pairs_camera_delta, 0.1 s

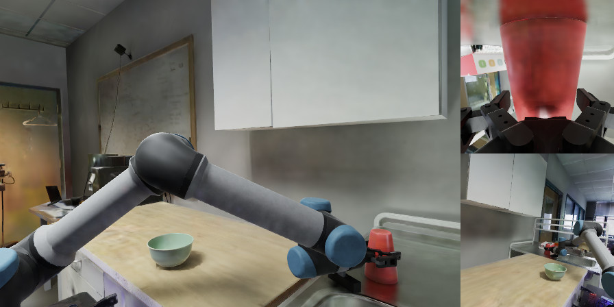R 439 275 755, 93 2 36, -36 -2 93, 85. Camera 386, -2 -100 -4

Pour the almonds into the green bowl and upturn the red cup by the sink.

position x=-27 y=-36 z=-11 rotation rx=+0.0 ry=+0.0 rz=-0.2 grip=-1
